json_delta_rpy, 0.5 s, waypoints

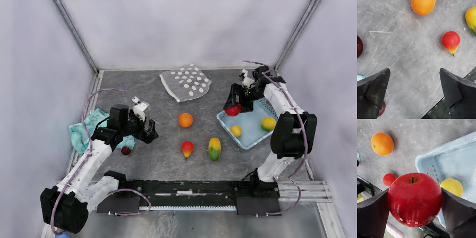R 349 -217 158, 26 54 -80, 6 -83 -55, 76. L 228 171 164, 51 -58 -63, -60 -77 23, 88. Camera -165 16 950, 50 2 -87, 0 -100 -3

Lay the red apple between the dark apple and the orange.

{"right": {"position": {"x": -24.5, "y": 115.3, "z": 17.0}, "rotation": {"roll": 12.6, "pitch": 1.3, "yaw": 5.7}, "grip": 0.78}, "left": {"position": {"x": 34.9, "y": -93.5, "z": 15.7}, "rotation": {"roll": -13.4, "pitch": -23.7, "yaw": -18.9}, "grip": 1.00}}
